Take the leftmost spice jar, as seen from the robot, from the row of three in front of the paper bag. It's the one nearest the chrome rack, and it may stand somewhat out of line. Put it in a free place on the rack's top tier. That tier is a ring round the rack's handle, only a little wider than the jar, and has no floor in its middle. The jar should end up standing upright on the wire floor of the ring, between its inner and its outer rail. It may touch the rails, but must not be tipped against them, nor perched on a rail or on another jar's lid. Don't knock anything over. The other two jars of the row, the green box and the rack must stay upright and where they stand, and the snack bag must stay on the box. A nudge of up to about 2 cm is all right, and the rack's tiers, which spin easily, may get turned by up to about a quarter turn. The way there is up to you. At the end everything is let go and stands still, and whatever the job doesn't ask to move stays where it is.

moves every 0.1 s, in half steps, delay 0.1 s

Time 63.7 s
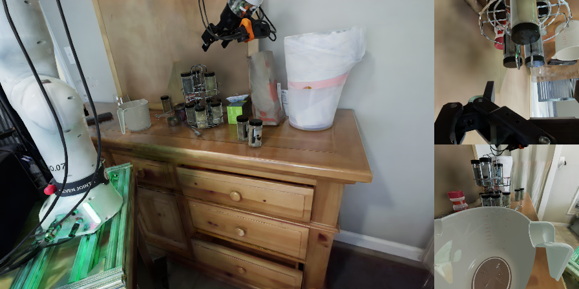C528 R493513461446561558426499432087e421446378

done
